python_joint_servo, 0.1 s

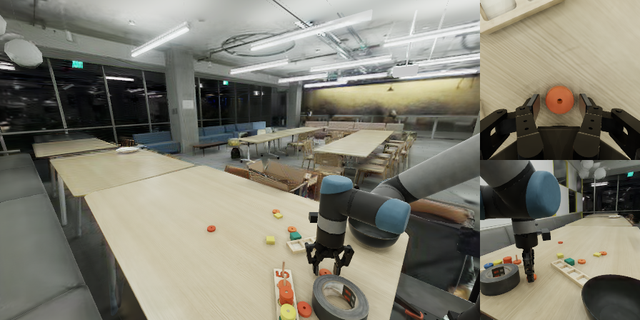R joints -203 -92 138 -136 -90 48, 379 -15 22, 0 0 -100, -94 -33 0, 50. Camera 401 542 511, 42 -87 -26, -90 -43 -1
arm.servo_j([-3.541, -1.605, 2.412, -2.373, -1.571, 0.837])
arm.gripper.move(0.050)

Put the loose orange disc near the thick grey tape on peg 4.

arm.gripper.move(0.009)
